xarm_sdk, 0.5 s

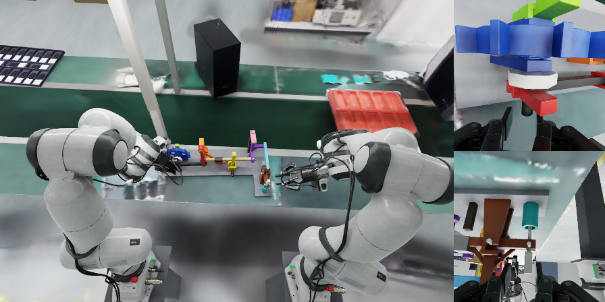R 377 -239 135, -2 87 -49, -100 -5 -4, 34. L 430 250 69, 1 -49 -87, 7 -87 49, 33. Camera -132 6 1185, 53 0 -85, 4 -100 2
right.set_servo_cartesian([377.5, -239.0, 135.3, -175.1, 60.3, -82.9])
right.set_gripper_position(325)
left.set_servo_cartesian([430.2, 250.5, 68.7, 150.9, 1.2, 3.8])
left.set_gripper_position(311)

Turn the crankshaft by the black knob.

right.set_servo_cartesian([374.0, -253.7, 154.2, -178.1, 60.2, -84.4])
left.set_servo_cartesian([433.1, 246.5, 69.7, 150.3, -0.3, 3.8])
left.set_gripper_position(313)
